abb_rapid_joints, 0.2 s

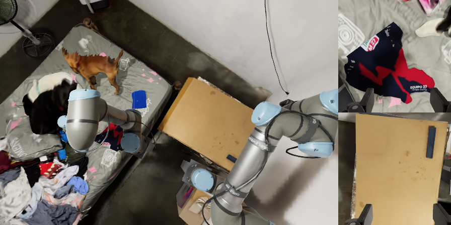R joints -87 -81 -73 -116 91 93, 393 -348 882, -1 0 -100, -100 0 1, 80. L joints 28 -105 -139 -28 90 -30, -58 635 343, 1 0 -100, 53 85 0, 75. Camera 65 10 1635, 20 10 -98, 44 -90 0
T_ROB_R: MoveAbsJ [-87.2,-81.0,-72.5,-115.7,91.3,93.0], vmax, fine, tool0;
T_ROB_R: g_MoveTo 79.6;
T_ROB_L: MoveAbsJ [28.1,-104.9,-138.8,-28.3,90.0,-30.2], vmax, fine, tool0;
T_ROB_L: g_MoveTo 74.9;

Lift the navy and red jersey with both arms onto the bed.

T_ROB_R: g_MoveTo 79.2;
T_ROB_L: MoveAbsJ [25.4,-96.1,-139.3,-36.2,89.8,-29.0], vmax, fine, tool0;
T_ROB_L: g_MoveTo 77.6;
